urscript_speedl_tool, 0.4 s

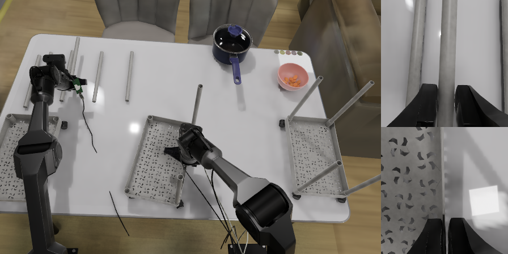R 58 860 341, 2 99 12, 98 0 -19, 2. L -382 861 635, -3 85 53, 100 1 4, 13. Camera 919, 7 88 48, 100 -8 0

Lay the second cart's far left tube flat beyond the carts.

speedl(in_tool([0.000, 0.000, 0.000, 0.00, 0.00, 0.00]), a=5) # right
rq_move(255) # right
speedl(in_tool([-0.041, 0.002, 0.049, -0.02, -0.09, -0.01]), a=5) # left
rq_move(255) # left
